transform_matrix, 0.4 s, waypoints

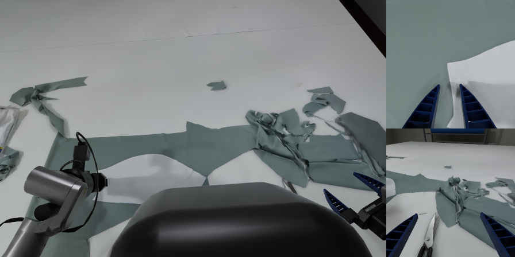R 342 -415 149, 89 37 -27, 39 -92 0, 102. L 485 300 24, 53 3 -85, 6 -100 0, 31. Camera 25 -6 838, 62 -3 -78, -8 -100 -2
right matrix: 0.251 0.385 0.888 0.342 0.106 -0.923 0.371 -0.415 0.962 0.001 -0.272 0.149; gripper: 0.102
left matrix: 0.845 0.056 0.531 0.485 0.049 -0.998 0.027 0.300 0.532 0.003 -0.847 0.024; gripper: 0.031

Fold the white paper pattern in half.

left matrix: 0.846 0.052 0.530 0.485 0.041 -0.999 0.032 0.302 0.531 -0.005 -0.847 0.015; gripper: 0.030
